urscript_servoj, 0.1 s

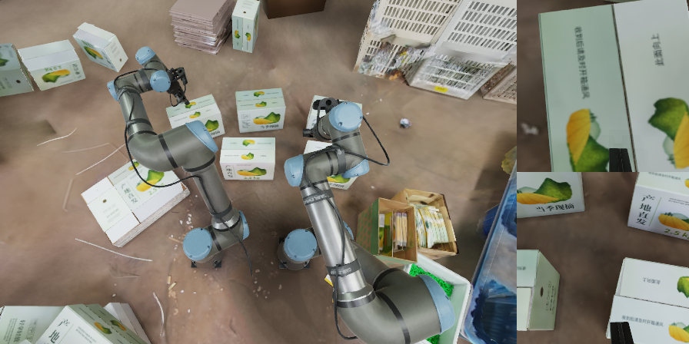R joints -72 -53 -112 -78 84 14, 369 -254 412, 47 1 -88, 3 -100 0, 0. L joints -62 -120 -66 -86 74 101, 706 338 236, 9 -29 -95, -96 -29 0, 0. Camera -175 -43 1151, 46 1 -89, 1 -100 0
servoj([-1.2628, -0.9318, -1.9597, -1.3626, 1.4629, 0.2522]) # right
rq_move(255) # right
servoj([-1.0786, -2.0876, -1.1561, -1.5084, 1.2845, 1.7652]) # left
rq_move(255) # left

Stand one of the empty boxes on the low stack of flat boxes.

servoj([-0.9249, -2.0485, -1.2098, -1.5220, 1.2810, 1.8384]) # left
rq_move(254) # left
